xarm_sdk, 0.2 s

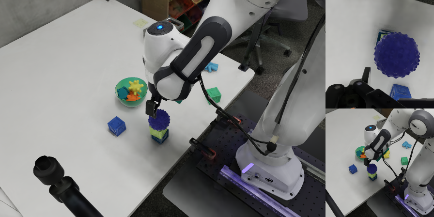R 371 84 224, 1 0 -100, -22 97 0, 87. Camera 2 508 955, 39 -47 -79, -77 -64 0
arm.set_servo_cartesian([370.8, 84.1, 223.8, -179.9, 0.8, -167.0])
arm.set_gripper_position(845)

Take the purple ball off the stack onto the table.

arm.set_servo_cartesian([370.9, 84.4, 178.0, -179.7, 0.1, -167.1])
